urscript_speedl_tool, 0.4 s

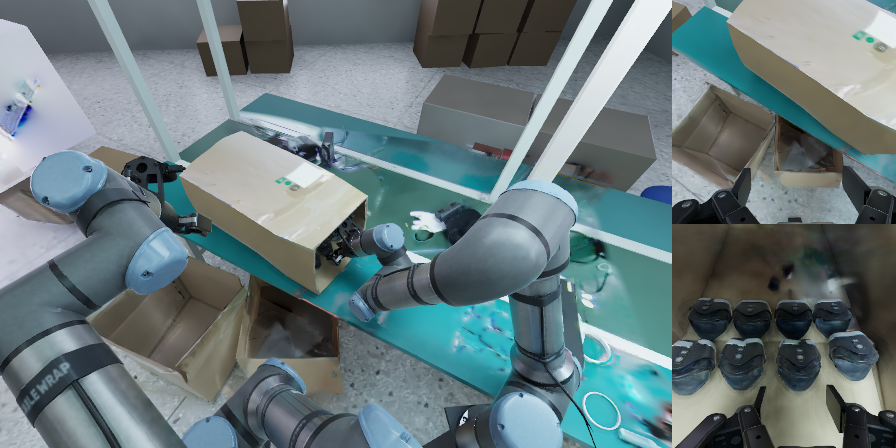R -11 878 642, -49 77 41, 60 -4 80, 60. L -328 517 427, -2 89 46, 100 -1 7, 87. Camera 926, 0 75 66, 100 1 0

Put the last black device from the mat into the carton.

speedl(in_tool([-0.100, -0.031, -0.101, 0.07, 0.00, 0.05]), a=5) # right
rq_move(1) # right
speedl(in_tool([0.000, 0.000, 0.000, 0.00, 0.00, 0.00]), a=5) # left
rq_move(1) # left
